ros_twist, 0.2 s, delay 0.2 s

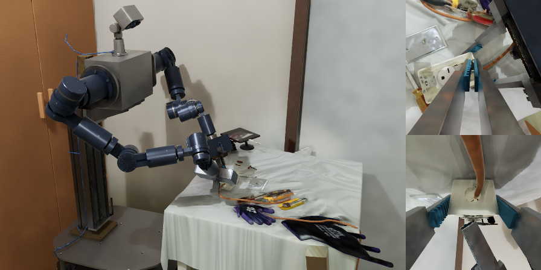R 501 -43 33, 7 76 -65, -100 10 0, 61. L 501 -45 72, 45 -21 -87, -43 -90 0, 5. Camera 994 -1677 871, -32 88 -34, 94 34 0

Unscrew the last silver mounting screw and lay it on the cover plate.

right_twist: {linear: {x: 0.000, y: 0.000, z: 0.000}, angular: {x: 0.00, y: 0.00, z: 0.00}}
right_gripper: {position: 0.053}
left_twist: {linear: {x: 0.000, y: 0.007, z: 0.029}, angular: {x: 0.00, y: 0.00, z: 0.00}}
left_gripper: {position: 0.000}
